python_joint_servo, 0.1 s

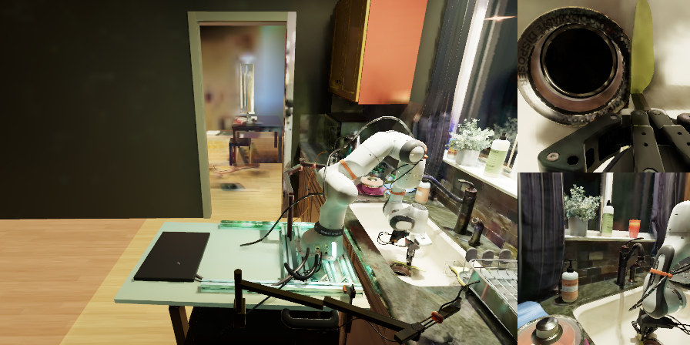R joints 13 46 4 -133 22 184 26, 453 114 -207, 5 4 -100, 54 84 6, 0. Camera -285 -1168 781, -4 93 -36, 100 5 0
arm.servo_j([0.233, 0.804, 0.067, -2.329, 0.390, 3.215, 0.450])
arm.gripper.move(0.000)

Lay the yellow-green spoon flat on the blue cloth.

arm.servo_j([0.263, 0.755, 0.035, -2.346, 0.389, 3.180, 0.451])
arm.gripper.move(0.034)
